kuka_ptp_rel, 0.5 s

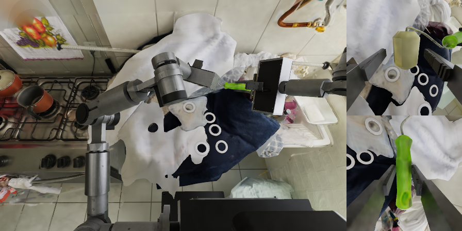R joints 33 71 2 -88 92 70 -17, 473 -87 393, 58 38 -72, 80 -8 60, 25. L joints -21 88 -28 -80 -80 91 -54, 492 52 404, 48 -41 -77, -48 -86 16, 59. Camera 83 159 893, 47 0 -88, 0 -100 0

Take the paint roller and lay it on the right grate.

R: PTP_REL {A1 0.02, A2 0.08, A3 0.06, A4 -0.01, A5 0.09, A6 0.11, A7 0.12}
R: GRIP(13.6)
L: PTP_REL {A1 0.09, A2 0.01, A3 0.07, A4 -0.52, A5 0.59, A6 -0.11, A7 -0.56}
L: GRIP(32.5)
